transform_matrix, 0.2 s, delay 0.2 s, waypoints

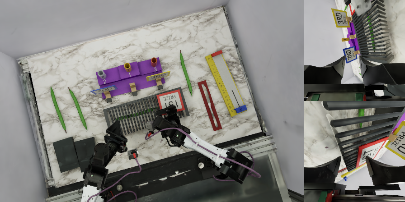R 282 -140 67, 47 3 -88, 88 3 47, 89. L 289 122 190, 56 -65 -51, -52 20 -83, 45. Camera 236 -21 1342, 11 -3 -99, -27 -96 0
right matrix: -0.041 0.881 0.471 0.282 0.999 0.029 0.033 -0.140 0.015 0.472 -0.881 0.067; gripper: 0.089
left matrix: -0.647 -0.519 0.558 0.289 -0.728 0.203 -0.655 0.122 0.227 -0.830 -0.509 0.190; gripper: 0.045

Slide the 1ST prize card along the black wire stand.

right matrix: -0.038 0.885 0.465 0.258 0.999 0.025 0.035 -0.141 0.019 0.466 -0.885 0.059
left matrix: -0.654 -0.521 0.548 0.288 -0.719 0.206 -0.663 0.122 0.233 -0.828 -0.510 0.189; gripper: 0.047
